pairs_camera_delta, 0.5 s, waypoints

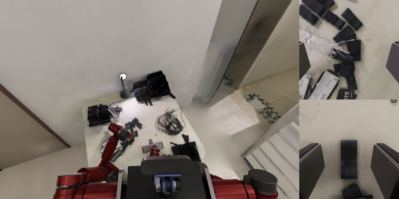R 10 368 1222, -9 20 98, 97 -20 13, 50. L -171 267 1201, 21 36 91, 83 42 -36, 78. Camera 1232, -3 -62 -78

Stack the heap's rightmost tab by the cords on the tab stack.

R: position x=+0 y=+1 z=+4 rotation rx=+0.1 ry=+0.0 rz=+0.0 grip=-14 | L: position x=+2 y=+1 z=+0 rotation rx=-0.1 ry=+0.2 rz=-0.1 grip=-1
